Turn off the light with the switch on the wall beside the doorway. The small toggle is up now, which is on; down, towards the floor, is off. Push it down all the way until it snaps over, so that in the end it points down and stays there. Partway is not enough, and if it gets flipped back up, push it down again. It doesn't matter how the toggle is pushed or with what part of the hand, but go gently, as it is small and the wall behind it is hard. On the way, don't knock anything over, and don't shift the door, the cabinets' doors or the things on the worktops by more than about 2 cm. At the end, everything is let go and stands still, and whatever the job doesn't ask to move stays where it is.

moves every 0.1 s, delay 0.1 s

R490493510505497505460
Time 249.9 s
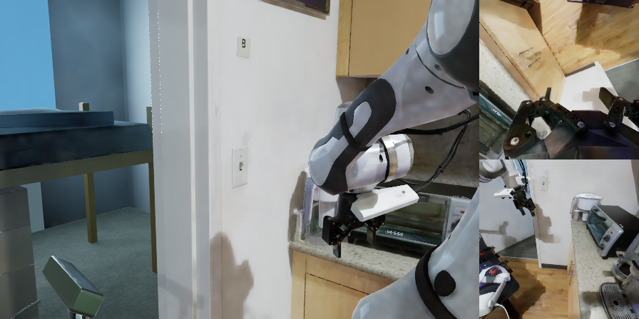C510 R564593461512596524408520466087e567486335

R481486520510494509460
R483488516508495508460
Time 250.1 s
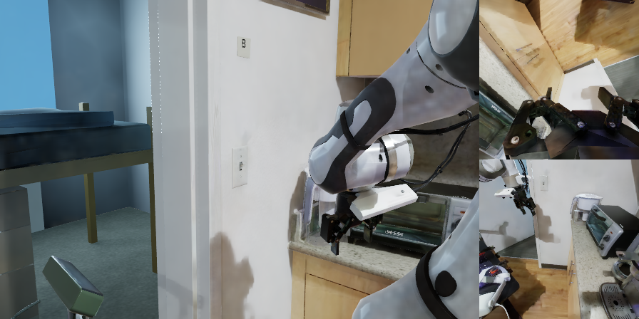C510 R562591464508595529408518465080e568486335

R484490513507495507460
R479485520510494509460
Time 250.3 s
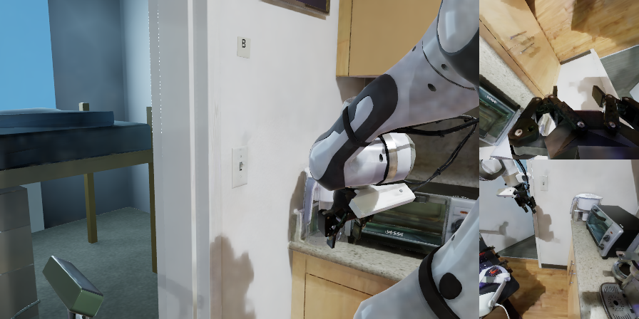C510 R559589467502594535409516462062e569487334

R484488516508495508460
R485490514507495508460
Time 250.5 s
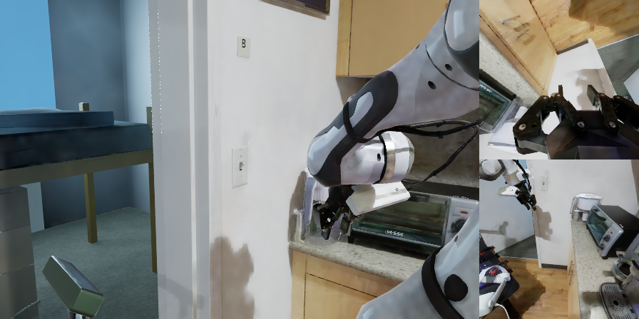C510 R554585471494591541409513459045e571487335

R480485520510494510460
R482487517508495508469
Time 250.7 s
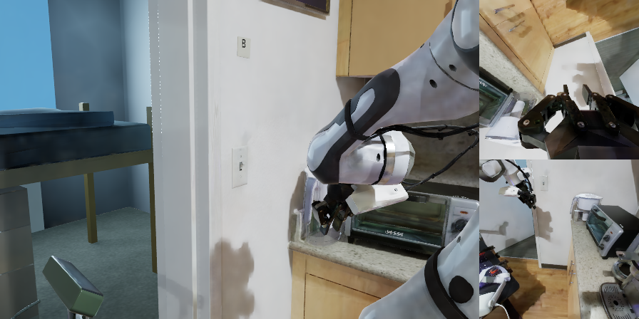C510 R551583474488588546410510457027e573487336

R484488517508495508478
R478481523511493510487
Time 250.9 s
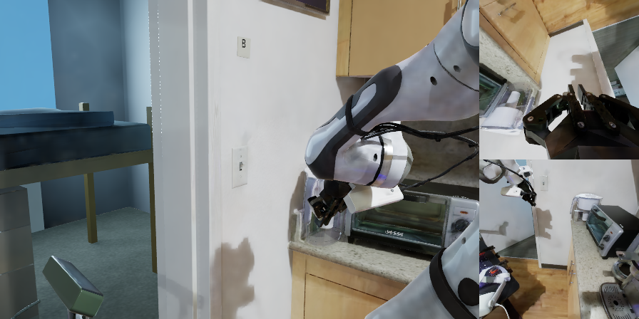C510 R548580478481584551411508454009e576487337

R473479528513491513495
R474480526512492513500
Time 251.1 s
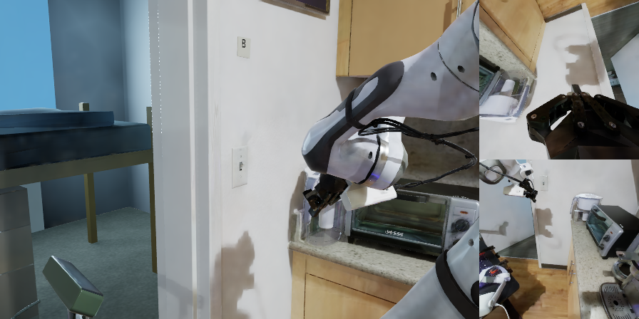C510 R542575483472577557414505450000e580488340

R474478527513492513500
R474477526513492513500
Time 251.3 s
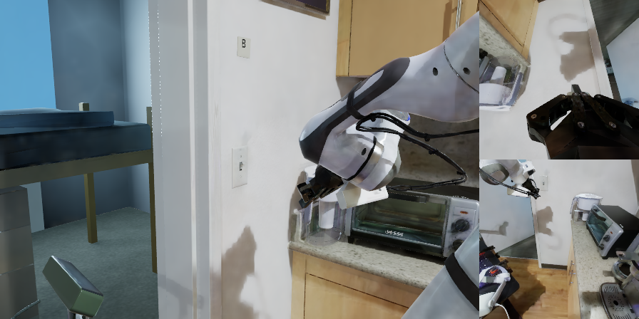C510 R537571488462569562416502445000e587489346

R475478526513492513500
R475477526513492512500
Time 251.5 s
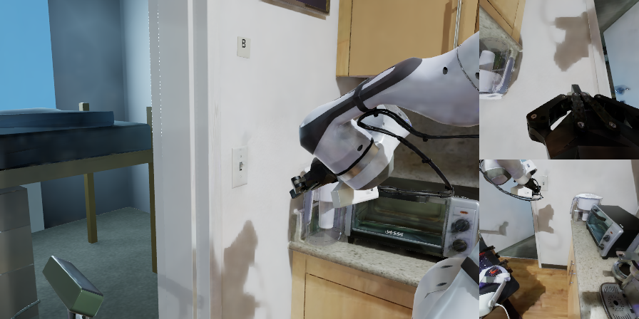C510 R531566494452559565419500441000e596493352

R475477526513492512500
R476476527513492512500
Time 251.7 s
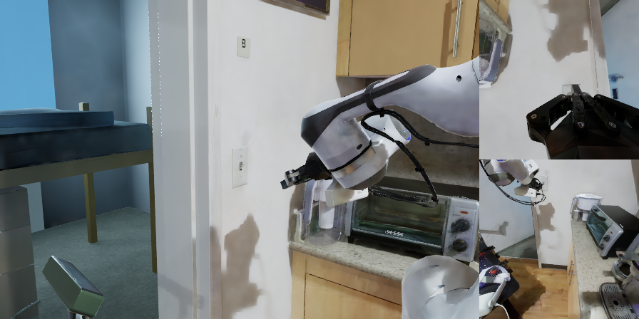C510 R526561499444548567423499436000e607500361

R476476527513492513500
R476476527513493513500
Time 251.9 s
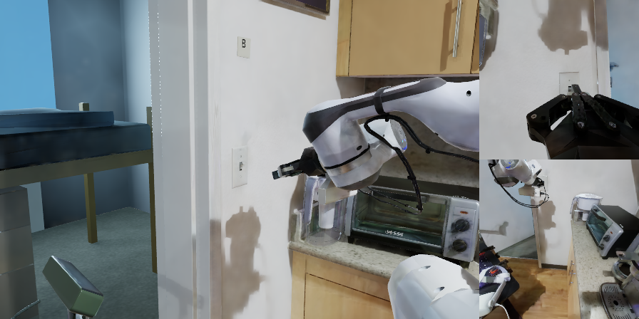C510 R521556504436536567427498431000e616510370

R475475527513493512500
R475474527513493512500
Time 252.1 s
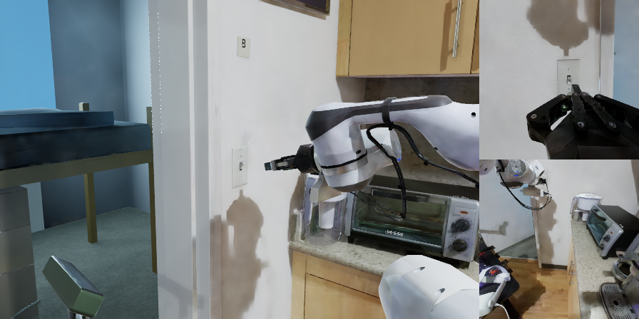C510 R515551509429524567431499427000e622523379

R486484517507496507500
R497497506502499502500
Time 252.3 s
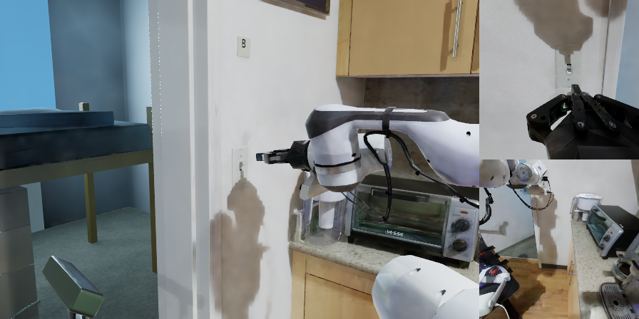C510 R511546514425513565435499424000e624532387

R503500497
R501497497
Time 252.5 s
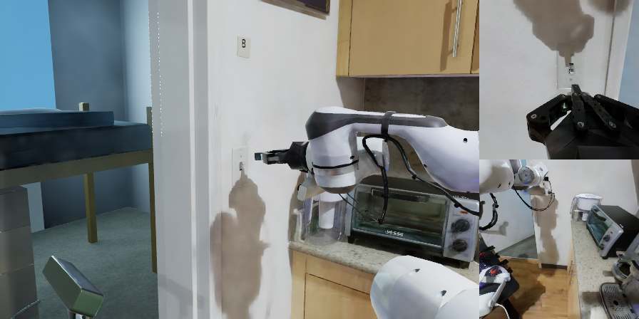C510 R510546515425512565435500424000e624535389

hold
hold
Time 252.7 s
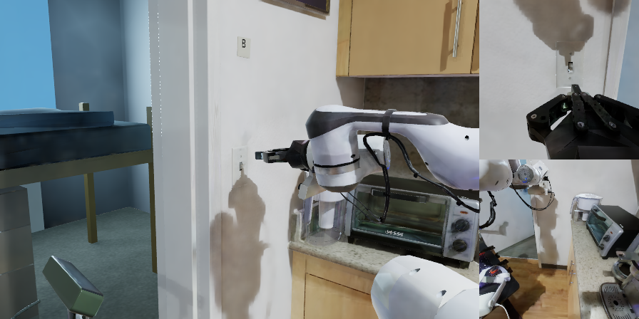C510 R511546515425512564435500424000e624534388

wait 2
R491502508
R482503516
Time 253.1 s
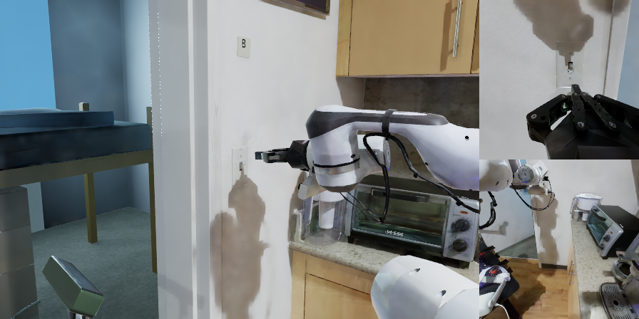C510 R510546515424512564435500424000e624534389

R477504521
R482502519
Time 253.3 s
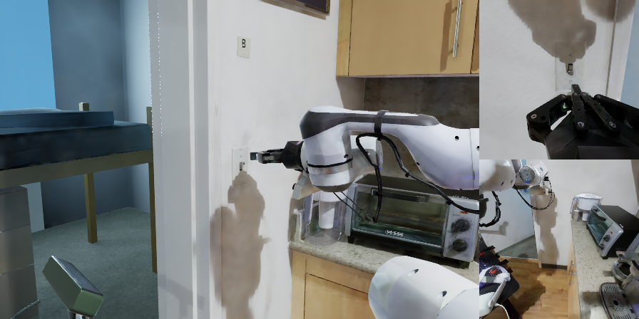C510 R504547520424512564435499424000e620535395

R490502513
R496503507
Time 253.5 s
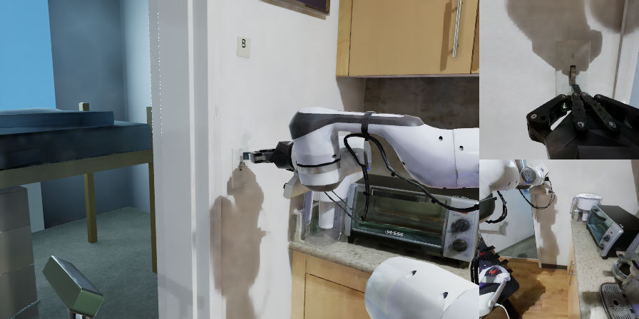C510 R502547522424512564435499424000e618535398

R496504503
R498507501
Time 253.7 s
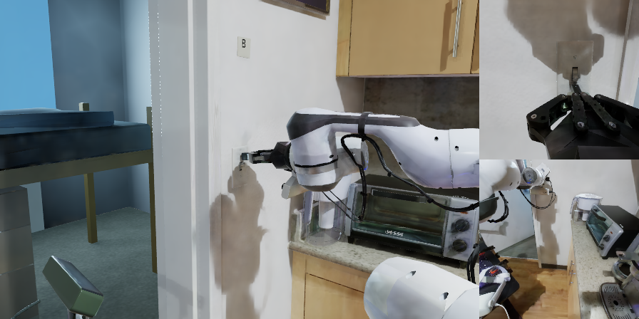C510 R501548523424512564435499424000e617535399

R500508501
R501508501
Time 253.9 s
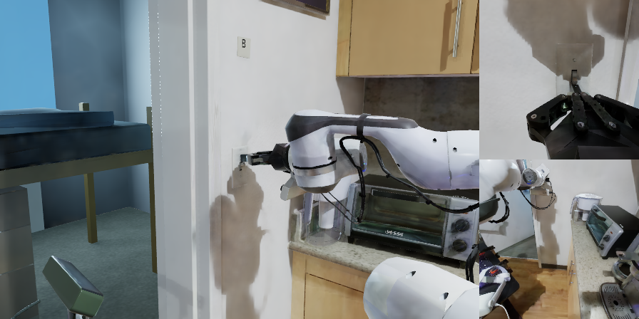C510 R501549523424512564435499424000e617536400

R500506500
R500506500
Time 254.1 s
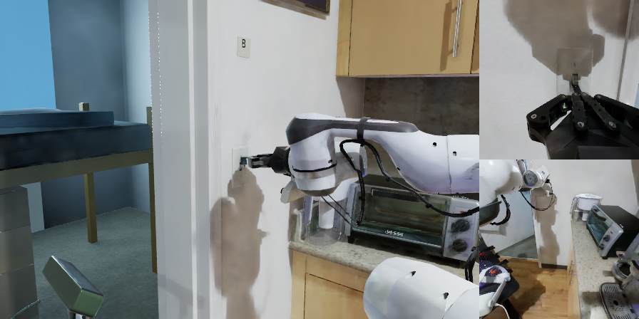C510 R501551524424512564435499424000e617538400

R500507500
R500507500
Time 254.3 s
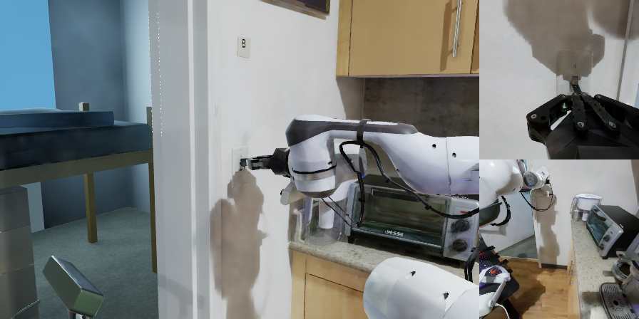C510 R501553524424512564435499424000e617539401

R500503500
hold
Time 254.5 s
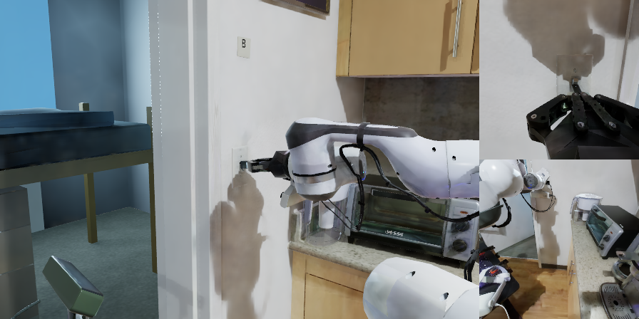C510 R501554524424512564435499424000e617540401

hold
hold
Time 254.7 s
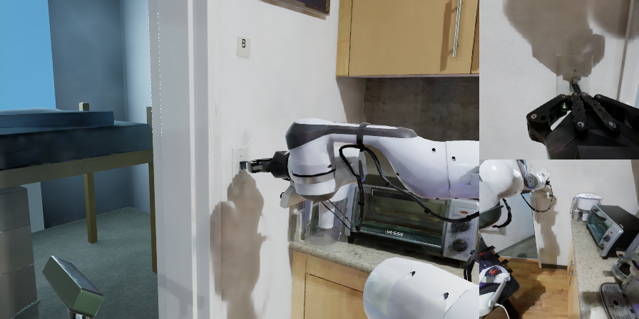C510 R501554524424512564435499424000e617540401

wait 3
R508496493500500500540
R516492487500500500540
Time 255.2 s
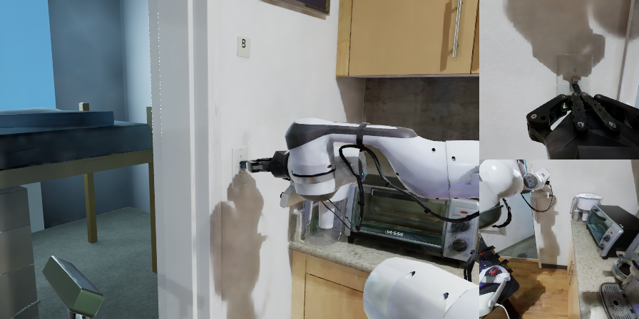C510 R501553523425512565435500424001e618540400

R527484477500500500540
R531479473500499500540
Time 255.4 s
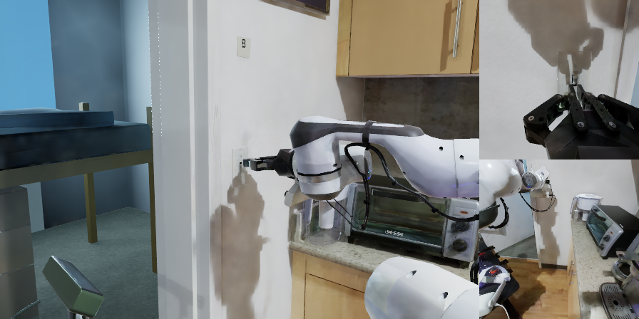C510 R505551521425512565435500424015e621538396

R528476474500499500540
R525476477499499500540
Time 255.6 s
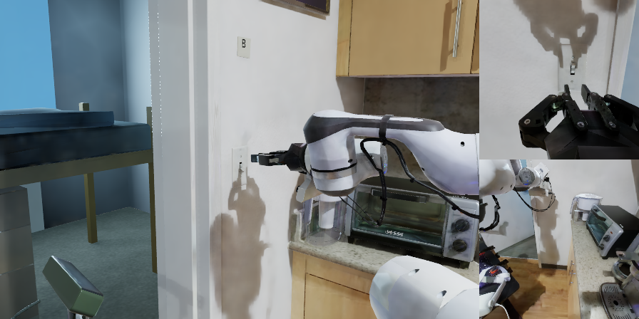C510 R512546515425511565435500424032e625535389

R512487488499500500540
R503497496500500499540
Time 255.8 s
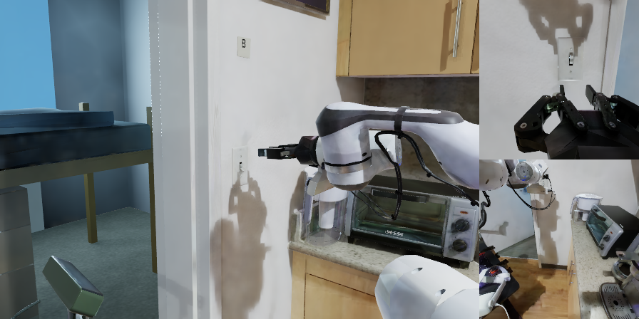C510 R516541511425512565435500424048e627533382

R497503501500500500534
R498500502500500500526
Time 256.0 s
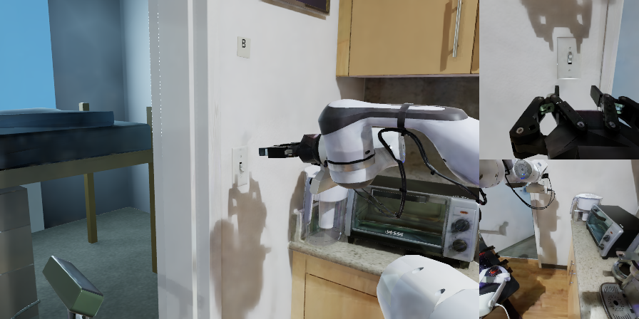C510 R516541511425512565435500424065e627531381

R501499501500500500518
R501499500500499500509
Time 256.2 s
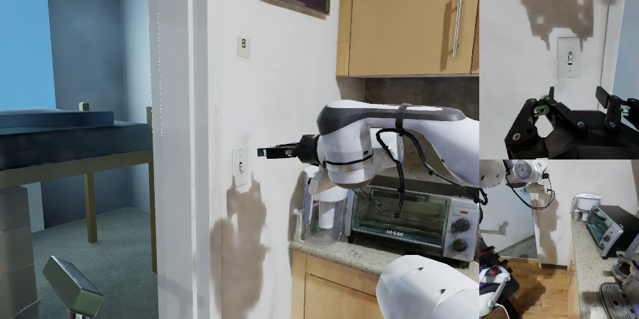C510 R516541511425512565435500424082e627531381

hold
hold
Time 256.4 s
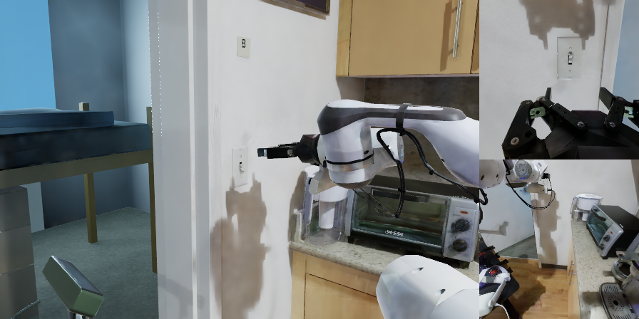C510 R516541511424512564435500424087e627531381

hold
hold
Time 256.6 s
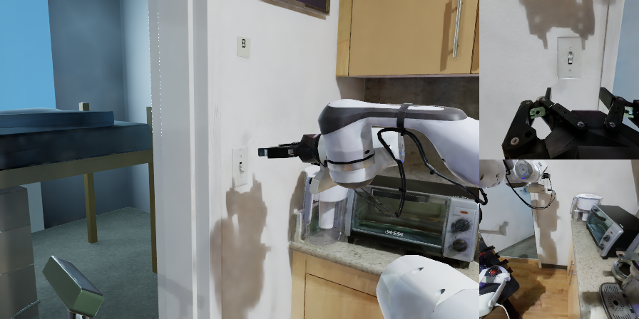C510 R516541511424512564435500424087e627531381

hold
hold
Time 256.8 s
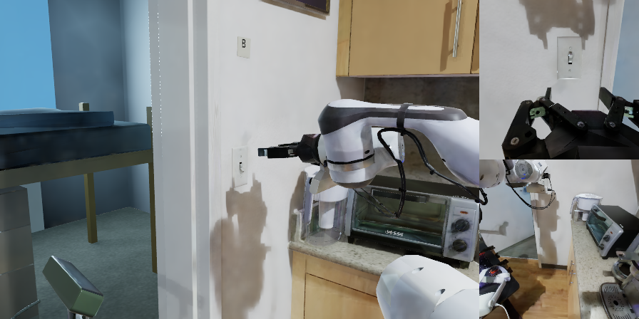C510 R516541511424512564435500424087e627531381

hold
hold
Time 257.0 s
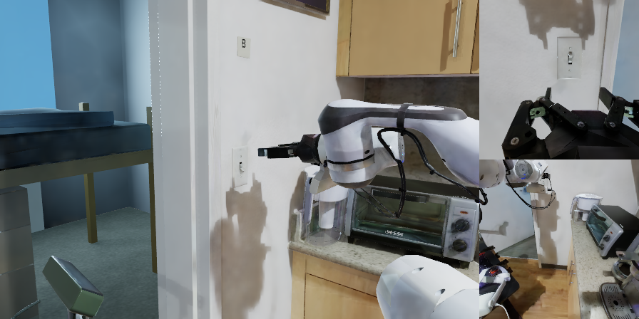C510 R516541511424512564435500424087e627531381

hold
hold
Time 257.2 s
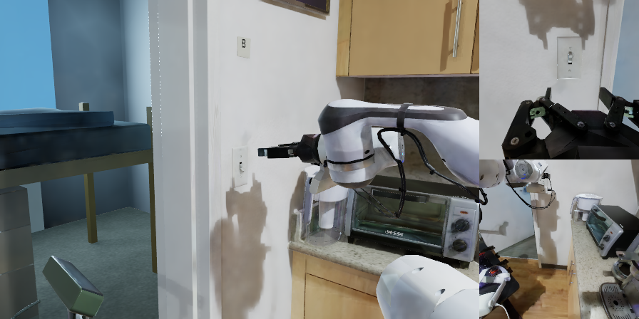C510 R516541511424512564435500424087e627531381

hold
hold
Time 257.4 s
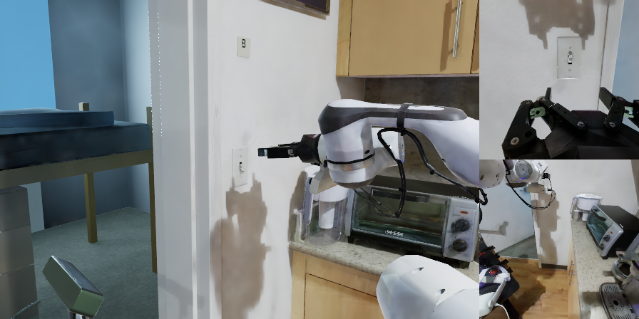C510 R516541511424512564435500424087e627532381

hold
hold
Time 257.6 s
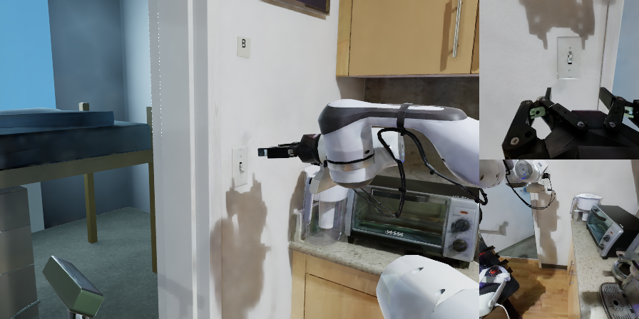C510 R516541511424512564435500424087e627532381

done
